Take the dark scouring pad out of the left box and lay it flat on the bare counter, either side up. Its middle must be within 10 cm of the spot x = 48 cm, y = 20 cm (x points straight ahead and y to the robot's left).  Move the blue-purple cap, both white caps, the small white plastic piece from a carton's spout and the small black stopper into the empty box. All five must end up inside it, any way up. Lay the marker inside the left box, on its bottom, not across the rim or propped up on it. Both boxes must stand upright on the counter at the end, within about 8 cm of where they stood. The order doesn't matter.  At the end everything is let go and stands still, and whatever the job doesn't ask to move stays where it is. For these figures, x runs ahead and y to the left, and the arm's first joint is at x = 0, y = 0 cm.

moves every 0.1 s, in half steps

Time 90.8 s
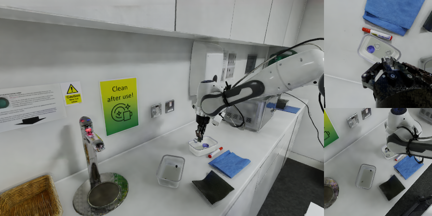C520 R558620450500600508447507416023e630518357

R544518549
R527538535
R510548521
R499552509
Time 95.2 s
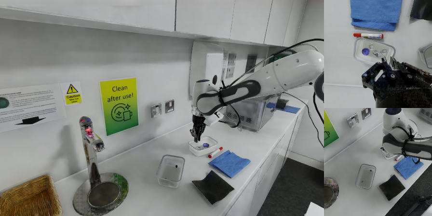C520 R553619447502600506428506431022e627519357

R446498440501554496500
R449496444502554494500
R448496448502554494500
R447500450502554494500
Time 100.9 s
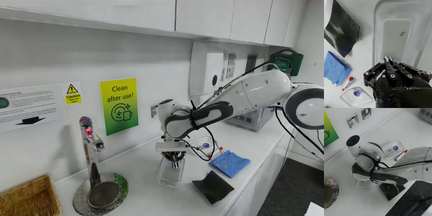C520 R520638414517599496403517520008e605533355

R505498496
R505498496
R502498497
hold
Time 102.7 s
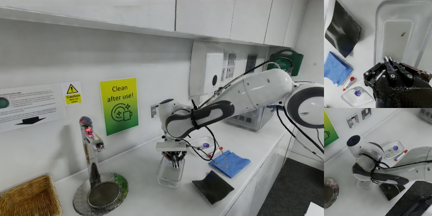C520 R521636413516599497403517520008e606532355

R509390511
R522370517498504499492
R541400535498508499492
R557440551497510498492
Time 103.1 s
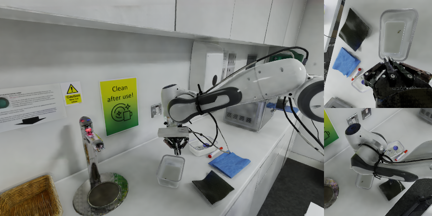C520 R524620417515599498404515523008e610527353

R566478559495512497492
R571500562494512498492
R572508561494510498492
R570506557493510500492
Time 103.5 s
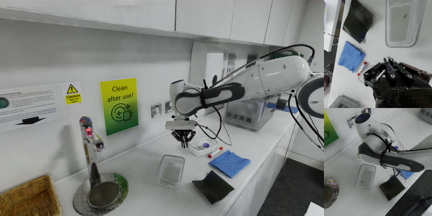C520 R534618428517599498406516531008e613526356

R570502554493510500492
R568500553492510502492
R566500552493508503492
R567500550493504503492
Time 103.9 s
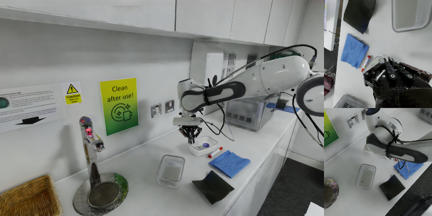C520 R545618439517598496409517537008e616526358

R566500552493502503492
R565500551493498503492
R555524544493498503492
R544544535493496503492
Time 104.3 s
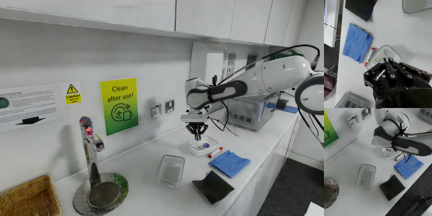C520 R554618447517598496409518538008e619526361

R530558527495496504492
R512566515495496504492
R501562506495496504492
R494554501495496504492
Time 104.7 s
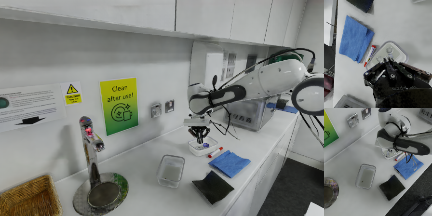C520 R559625450518598495409518538008e619527363

R493544500495496504492
R493536500495496504492
R493532500497498505492
R493528500497498505492
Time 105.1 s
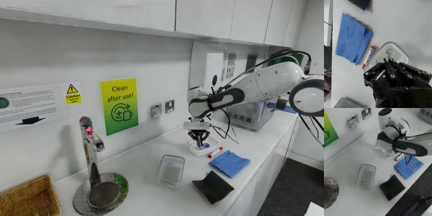C520 R559630450518598495409518538008e618529364

R493528500497498505492
R493530500495498504492
R494528501495498504492
R494522501495498504492
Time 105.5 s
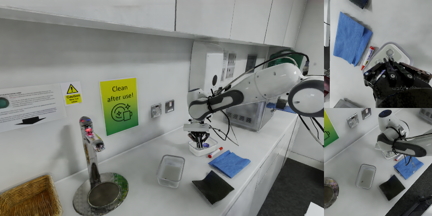C520 R559633450518598495409518537008e618529364

R493518503495498504492
R493512503
R493510503
R493510503497498505514
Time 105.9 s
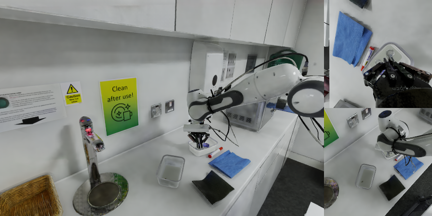C520 R559633450518598495409518537008e618529365

R493510503497498505511
R495510504498498503511
R496508502
R494504501
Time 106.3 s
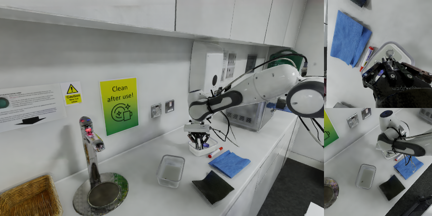C520 R559635450515599493409517537019e618530365

R494500498
R494498498
R497496501
R499496502
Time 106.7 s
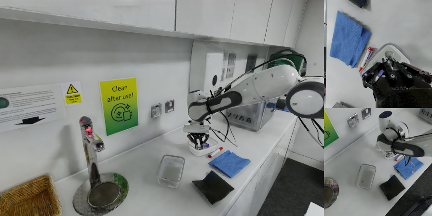C520 R558635450516599494408517536019e617530365

R501496503
R501498503
hold
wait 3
R501464498
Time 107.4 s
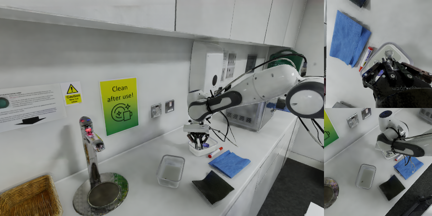C520 R558634450515599494408517536019e617530365

R501428498
R510412492501504503506
R519406482503508507506
R536430469509518516500
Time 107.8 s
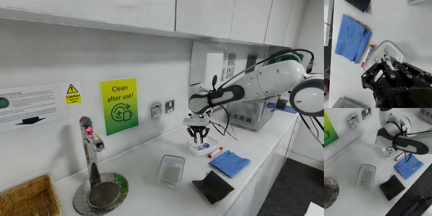C520 R557626451514599495408515537026e618528363

R548454457514528522500
R561478445520536528500
R571492434520538531500
R575496425521538533500
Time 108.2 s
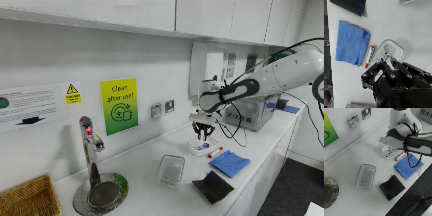C520 R561620450501600503413500550025e626519355

R577496422521540533500
R575494420522538532500
R569494423522536529500
R560494429516528523500
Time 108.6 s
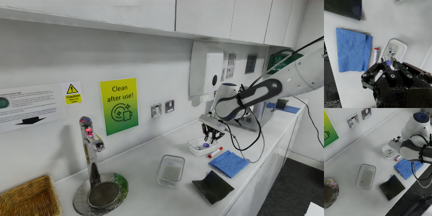C520 R569620444486598516427479565025e637510343

R550500437512522518500
R540504447510516514500
R533508457507514512500
R528510461506512509500
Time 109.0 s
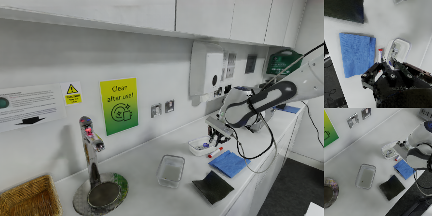C520 R573621440481596521433471569025e641507337

R528510466504510508500
R523506470506508506500
R521508473504504505500
R518510473
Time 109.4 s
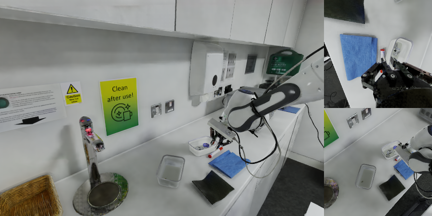C520 R575623438479595524437468571025e642507336

R516506477
R513504477
R512500479
R511498481
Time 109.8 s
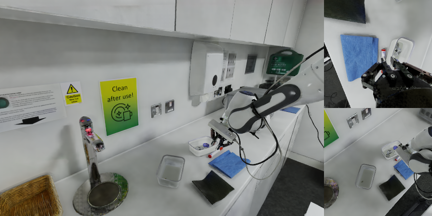C520 R575624437478595524437468571025e643507336

R511498481
R511496481
R509496482
R507496486
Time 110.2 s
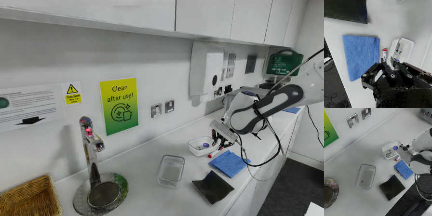C520 R576623436478594525438467571025e643506334

R503498492
hold
hold
R498502503
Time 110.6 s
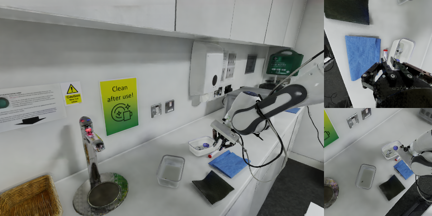C520 R577623434478594525438467571025e644506333

R498502503
R498502503
R498502503
R498502503
R498502503
R498502503
R498502503
R498502503
R498502503
R498502503
R498500503
R497500505
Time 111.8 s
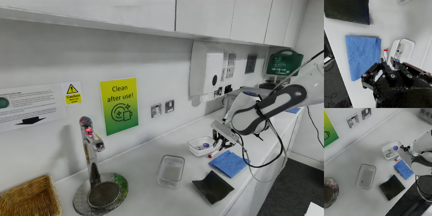C520 R577623434478594525437467571025e644506333

R497498505
R498500503
hold
hold
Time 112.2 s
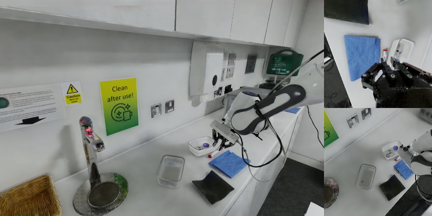C520 R577623435478594525437467570025e644506333

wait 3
R495512504
R492526509
R489538512
R486548514
R488538511
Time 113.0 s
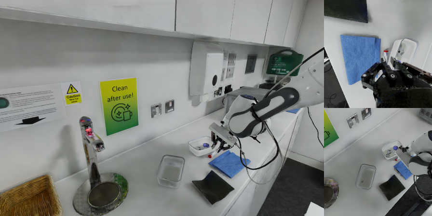C520 R576628436478594525438467571025e641507337

R488534511
R489530509
R489526509
R491518506
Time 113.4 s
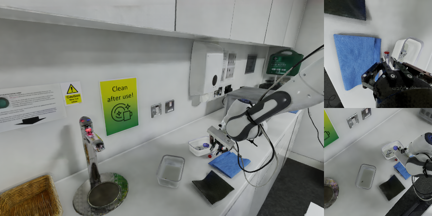C520 R575633437478594525438467571025e638509340

R491516506
R492514504
R492516504
R492516504
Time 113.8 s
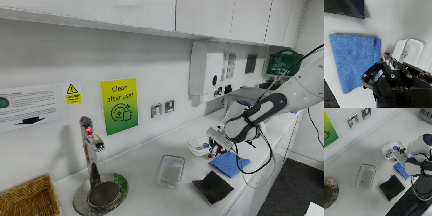C520 R574635438478594525438467571025e637510342

R494516506
R494514506
R495510504
R496504502
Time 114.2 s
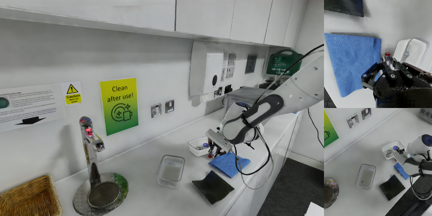C520 R573637439478594525438467571025e636510344

hold
hold
hold
hold
R498500499500500500474
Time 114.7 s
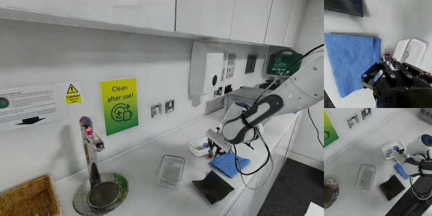C520 R573637439478594525437467571024e636511344

R499500497500500500474
R499500497498502499478
R499500497498502499482
R499500497498502499482
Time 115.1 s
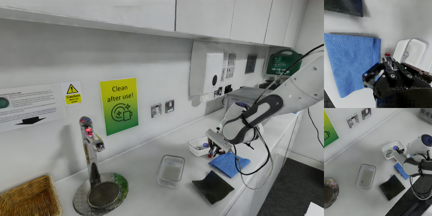C520 R573637439478594525437467571018e636511344

R499500497498502499482
hold
hold
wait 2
R504500501
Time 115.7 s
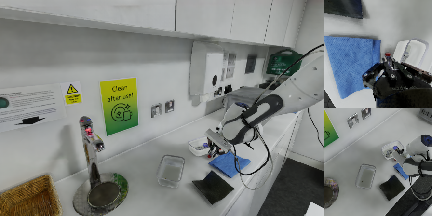C520 R572637439478594524438467571018e635511344

R506500502
R503500502
hold
hold
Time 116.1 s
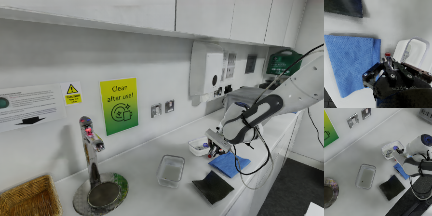C520 R573637439479595524438468571018e635511344

hold
hold
R508466491
R515432481
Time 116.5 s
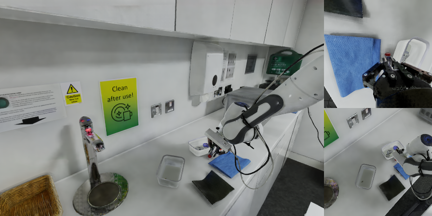C520 R573636439479595524438468571018e636510343

R497406462500498500490
R476388443498496499490
R449410432498494499490
R431440430497492498490
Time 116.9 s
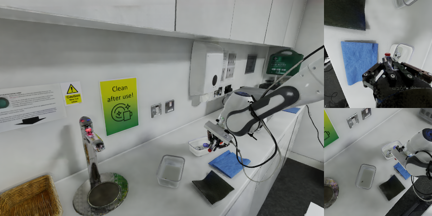C520 R569623433480595523436469570018e641507336

R426468438497492498490
R421484445497492498490
R420490451496494495490
R421490456496494495490
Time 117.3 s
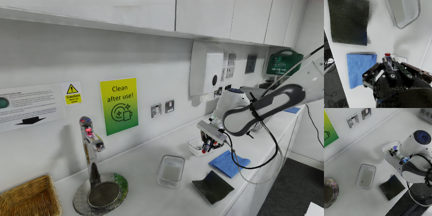C520 R558620424481596520433472568018e640507333

R415492458495494497490
R411492457495494497490
R414494459495494497490
R411496457495492497490
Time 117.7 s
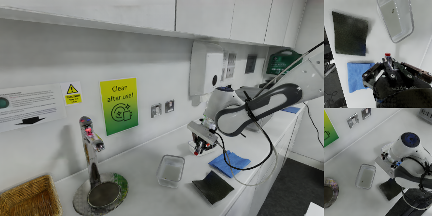C520 R548618418482597518431474567018e638507333

R410500454495492497490
R412502455495492497490
R411504453496492495490
R411506450496492495490
